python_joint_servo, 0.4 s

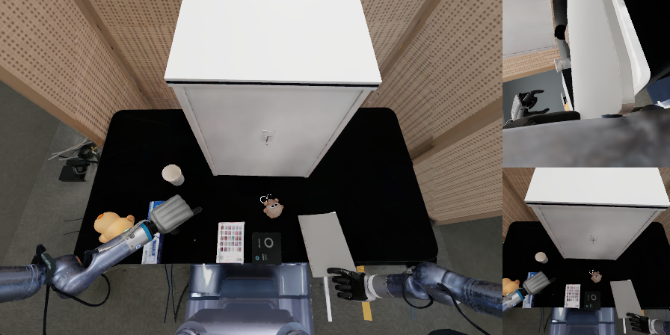R joints 29 -61 -3 -96 -25 -18 64, 145 -277 90, 57 78 -28, -31 -11 -95, 8, tips -4 101 104, -21 114 136, -21 85 84, -35 80 71, -51 87 61. L joints -42 -59 8 -113 85 49 25, 302 189 165, -6 -4 -100, 72 -69 -2, 77, tips -17 89 129, -11 152 138, 6 84 83, 22 84 71, 39 90 64. Camera 193 -25 891, 38 0 -93, -1 -100 0
right.servo_j([0.504, -1.065, -0.057, -1.675, -0.430, -0.309, 1.117])
right.gripper.move(0.008)
right.move_thumb(-0.004, 0.101, 0.104)
right.move_index(-0.021, 0.114, 0.136)
right.move_middle(-0.021, 0.085, 0.084)
right.move_ring(-0.035, 0.080, 0.071)
right.move_little(-0.051, 0.087, 0.061)
left.servo_j([-0.735, -1.026, 0.137, -1.972, 1.485, 0.849, 0.437])
left.gripper.move(0.077)
left.move_thumb(-0.017, 0.089, 0.129)
left.move_index(-0.011, 0.152, 0.138)
left.move_middle(0.006, 0.084, 0.083)
left.move_ring(0.022, 0.084, 0.071)
left.move_little(0.039, 0.090, 0.064)

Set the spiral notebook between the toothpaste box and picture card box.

right.servo_j([0.731, -0.940, -0.138, -1.741, -0.325, -0.526, 1.341])
right.gripper.move(0.000)
left.servo_j([-0.810, -0.977, 0.129, -1.931, 1.556, 0.791, 0.069])
left.gripper.move(0.040)
left.move_thumb(-0.016, 0.099, 0.117)
left.move_index(-0.008, 0.135, 0.138)
